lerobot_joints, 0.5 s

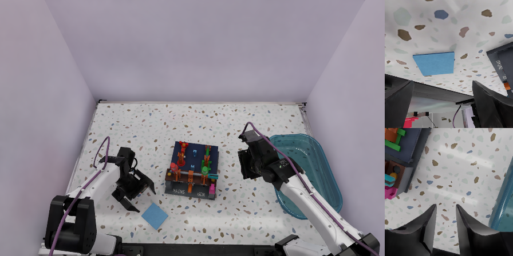R joints 26 72 64 -47 5 7, 276 -179 182, 55 17 -82, 31 -95 0, 27. L joints -7 86 50 -58 13 -56, 192 214 65, -9 -22 -97, 77 -64 7, 84. Camera -94 14 996, 56 1 -83, 1 -100 -1
{"right_j1.pos": 26.3, "right_j2.pos": 72.1, "right_j3.pos": 64.4, "right_j4.pos": -47.0, "right_j5.pos": 5.3, "right_j6.pos": 6.7, "right_grip.pos": 32, "left_j1.pos": -6.8, "left_j2.pos": 86.1, "left_j3.pos": 50.4, "left_j4.pos": -57.9, "left_j5.pos": 12.9, "left_j6.pos": -56.2, "left_grip.pos": 99}

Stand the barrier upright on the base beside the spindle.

{"right_j1.pos": 26.1, "right_j2.pos": 72.4, "right_j3.pos": 64.3, "right_j4.pos": -46.8, "right_j5.pos": 4.9, "right_j6.pos": 6.5, "right_grip.pos": 33, "left_j1.pos": -6.9, "left_j2.pos": 88.8, "left_j3.pos": 47.8, "left_j4.pos": -56.5, "left_j5.pos": 12.2, "left_j6.pos": -57.1, "left_grip.pos": 100}
